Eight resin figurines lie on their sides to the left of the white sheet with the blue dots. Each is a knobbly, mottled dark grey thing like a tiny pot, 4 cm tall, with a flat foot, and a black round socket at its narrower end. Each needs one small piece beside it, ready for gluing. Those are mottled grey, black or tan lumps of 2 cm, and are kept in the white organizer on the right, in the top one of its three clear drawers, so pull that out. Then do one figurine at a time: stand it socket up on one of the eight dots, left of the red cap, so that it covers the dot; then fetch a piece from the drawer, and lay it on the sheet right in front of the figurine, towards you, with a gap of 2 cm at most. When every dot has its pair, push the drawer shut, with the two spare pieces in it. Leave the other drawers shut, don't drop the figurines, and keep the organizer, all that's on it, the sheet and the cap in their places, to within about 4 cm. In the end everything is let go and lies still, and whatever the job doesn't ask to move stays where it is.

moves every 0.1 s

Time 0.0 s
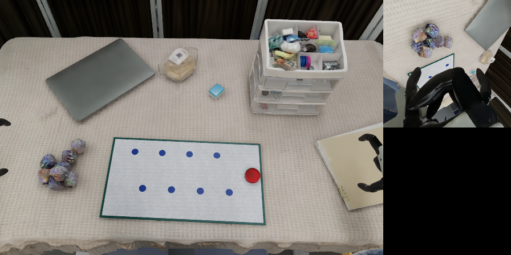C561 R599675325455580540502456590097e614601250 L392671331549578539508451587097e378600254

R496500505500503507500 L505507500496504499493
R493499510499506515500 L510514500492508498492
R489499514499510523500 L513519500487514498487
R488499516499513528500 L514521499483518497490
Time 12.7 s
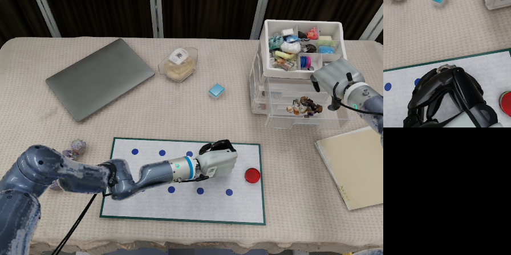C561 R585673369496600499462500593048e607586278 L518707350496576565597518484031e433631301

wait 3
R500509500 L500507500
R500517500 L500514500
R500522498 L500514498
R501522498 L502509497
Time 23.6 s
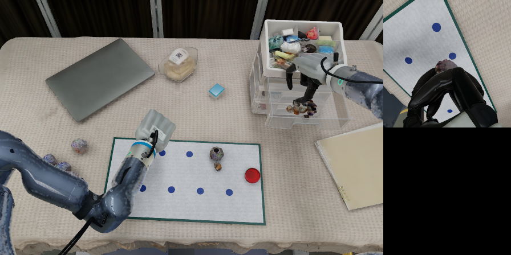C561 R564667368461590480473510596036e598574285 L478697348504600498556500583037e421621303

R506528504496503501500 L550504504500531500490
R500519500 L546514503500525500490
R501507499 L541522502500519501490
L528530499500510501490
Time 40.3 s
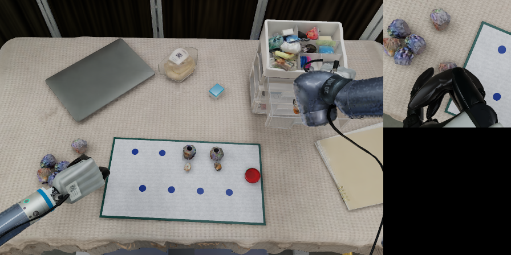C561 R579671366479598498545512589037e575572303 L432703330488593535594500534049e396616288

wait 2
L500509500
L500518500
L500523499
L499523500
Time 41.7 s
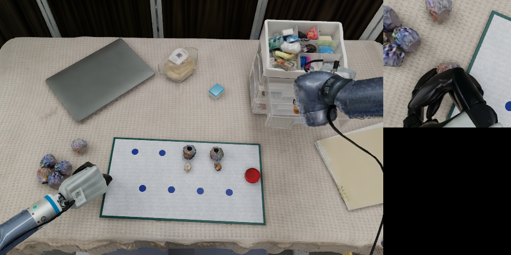C561 R579672366479598498545512588037e575573303 L432714329488593535594499534034e399627284

L500490500500500500471
L500479500
L498469503
L498465502
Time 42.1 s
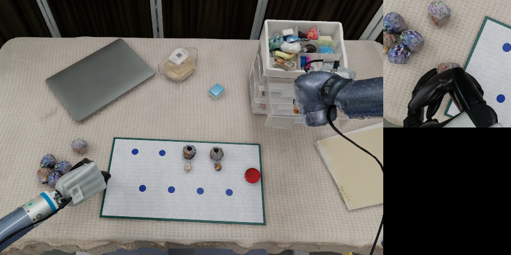C561 R579672366479598498545512588037e575573303 L432705329488593534594499534034e397619287

L499478502
L498493502
hold
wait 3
L505492503496498499490
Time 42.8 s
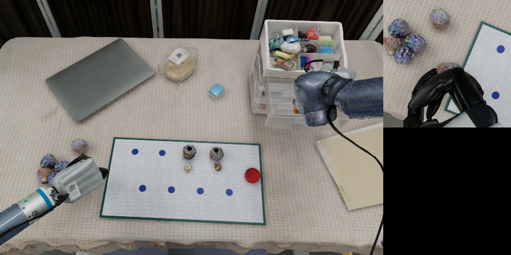C561 R579672366479598498545512588037e575573303 L432701329488593533594500534034e396614289

L510484506493496498490
L520484512486493494490
L526491514480490491490
L531494517478489489490
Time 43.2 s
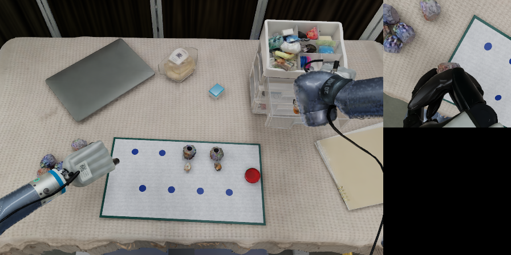C561 R579672366479598498545512588037e575573303 L441697333496600509589499545033e400602297

L532496517477488488490
L532497518477487487490
L533498518477487486490
L533499517478488484490
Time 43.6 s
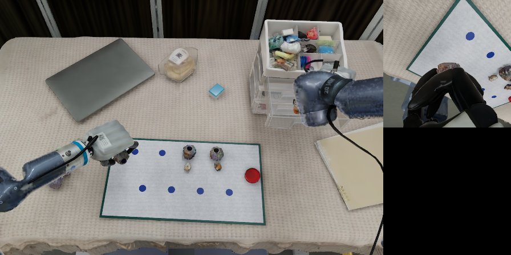C561 R579672366479598498545512588037e575573303 L455697339520595475578500562033e409593303

L533498517480488483490
L533501516480488483490
L535503515480488481490
L533506514483489481490
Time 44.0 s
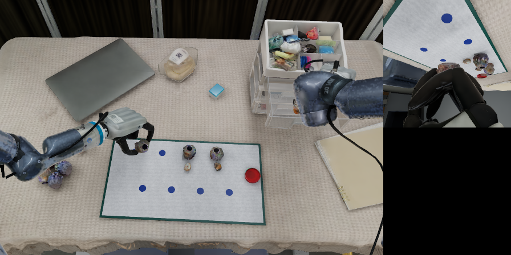C561 R579672366479598498545512588037e575573303 L468697346551574456564501577033e414595306

L532509511484489480490
L527514508486490482490
L523518507488492484490
L515523503492495489490
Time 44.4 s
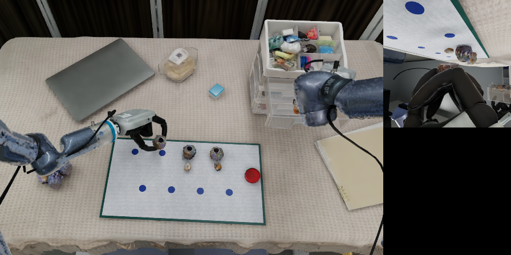C561 R579672366479598498545512588037e575573303 L478702350573549453553502585033e417607306

L508527499497498495490
L504517497
L502506497
hold
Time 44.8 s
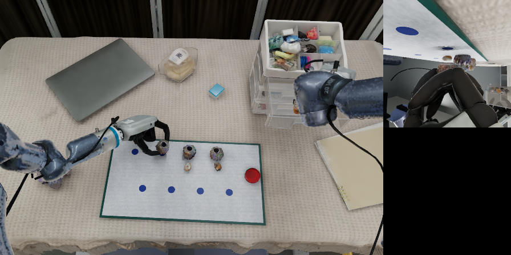C561 R579672366479598498545512588037e575573303 L479708350575546453552502585033e418615305

hold
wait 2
R500508502 L500508498500500501490
R500517504 L499515497500500502490
R500522503 L499516497
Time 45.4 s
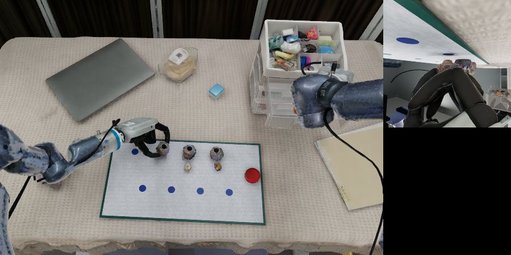C561 R579675367479598498545511588037e575576304 L479711350575547453552503585033e419617304

R500521502 L499512498
R500516502 L500506499500500501530
R499511501 L501502499500500501530
R499506501500500500477 L500499500500500500523
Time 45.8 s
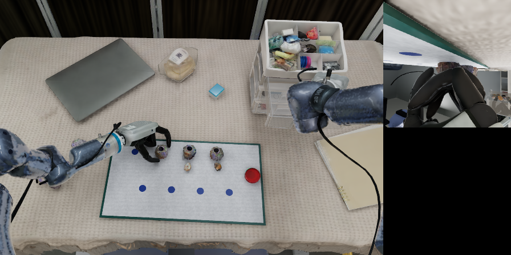C561 R579681368479598498545512588034e574581306 L479714349574548453552503585050e420619304

R500503500499500500477 L500498501500500500506
R500501499499500500484 L499487502
R500500500500500500495 L499476502
L500465504
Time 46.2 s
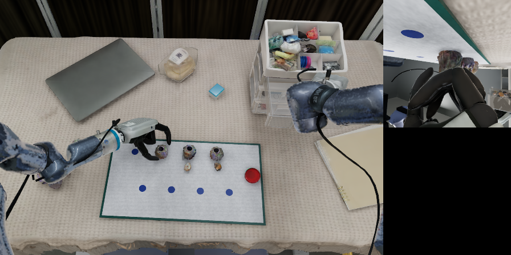C561 R579681368479598497545512588012e574581306 L479708348574548452552504585052e418613305

L500462503
R499501499500500500490 L500476503
R499501500500500500490 L499491504
R500488497500500500493
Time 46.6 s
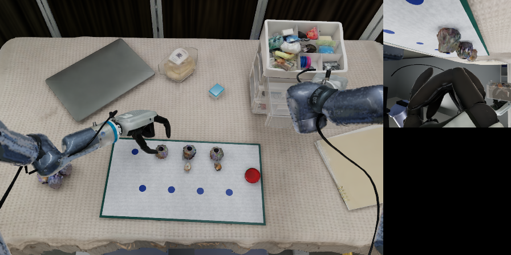C561 R579681367479598497545512588012e574580306 L479700349574548453552503585052e416605306

R500474495500500500493
R500462495501500500493
R499458495
R500473498
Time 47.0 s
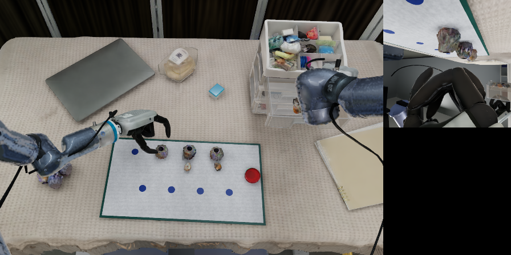C561 R579668365479598497545512588012e576571302 L479700349574548453552503585052e416605306

R500490501
hold
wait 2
R489493498500498500493 L488496500501500501500
R479486495500497500493 L475491501501499502500
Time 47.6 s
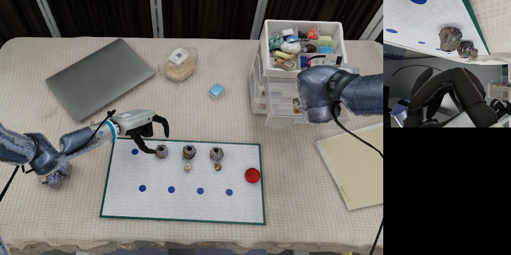C561 R577666364479598497544512589012e575568301 L477698349574549453552503585052e414604306

R461487492501489500493 L454492505503496504500
R451492489502482499493 L442496505505495507500
R442498486501477498493 L433500504506495509500
R440500486502475498493 L431500504506495508500
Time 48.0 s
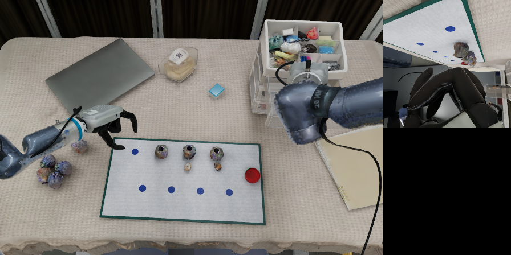C561 R557663359482598494520510597012e571566302 L453697351571558461546502589052e406599301

R438505485502474499493 L429501505506494509500
R439508485502474499493 L430502505505494509500
R440514484502474499493 L438504504505495508500
R440518484502474499493 L444507503504496507500
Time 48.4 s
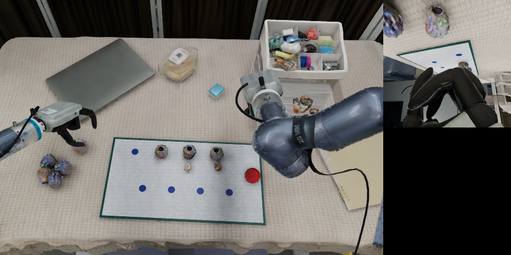C561 R532667354486599492483506598012e565571306 L426697354567569472539500592052e399600296

R443524484501474499493 L463515501502497504500
R445527485502474499493 L478523499501499502500
R447531485502474500493 L494517496
R448533485501475500493 L499507497
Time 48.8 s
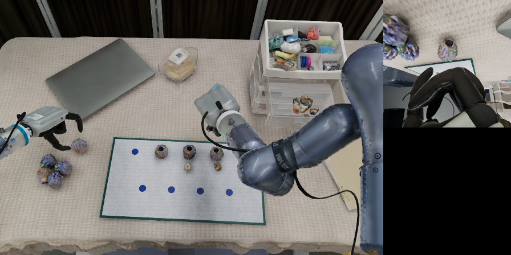C561 R510677348490599490449503586012e559583310 L418703354565571474537500593052e397607293

R449534485501475500493
R448533485502474500493
R451536485502475500493
R452538486502475500493
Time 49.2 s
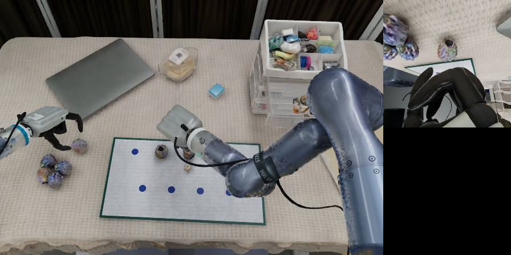C561 R489690343493599491422500562012e554596311 L418703354565571474538500593052e397607293

R462542488501480500493
R472543491501486500493
R486539494500493500493
R494534496500497500493
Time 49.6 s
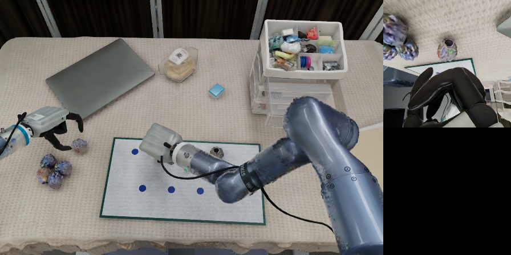C561 R479706341494599491412499548012e550609310 L418703354565571474538500593052e398607293

R499520498
R499508498
hold
hold
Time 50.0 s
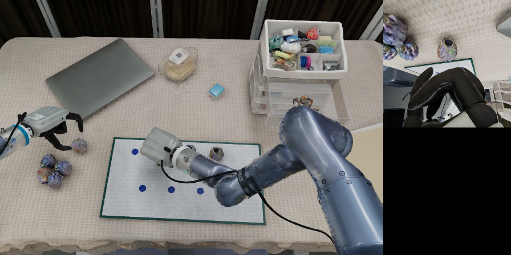C561 R479709340495599491412499548012e549614309 L418703354565571474538500593052e398608293

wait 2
R500507500 L500509500
R500514500 L500519500
R501516498 L501524497
R501512498 L501524496
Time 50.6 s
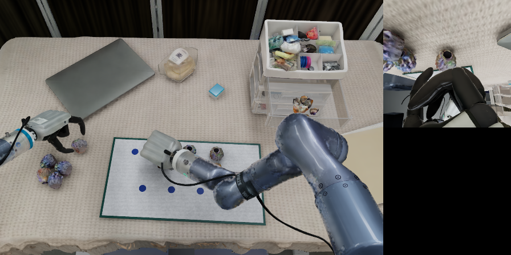C561 R479714340494599491412499548012e549617307 L418710355565572475537499593052e399614292

R501506499500500499526 L501519497
R501502500500500499526 L502514497
R500500500500500500517 L501507498500500501481
R500500500500499500505 L500503498500500501481
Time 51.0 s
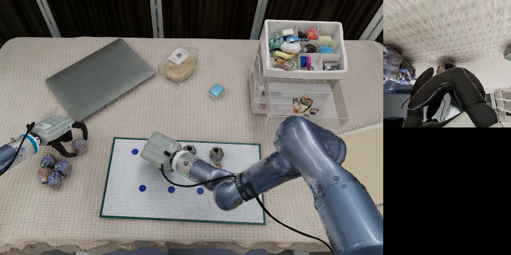C561 R478715340495599491412500547027e549617307 L419715354565572474538500593043e401620290

R500487500 L499500500499500500482
R501474501 L498499501500500500493
R499462503 L499500500500500500471
R500458503 L500501499500500500472
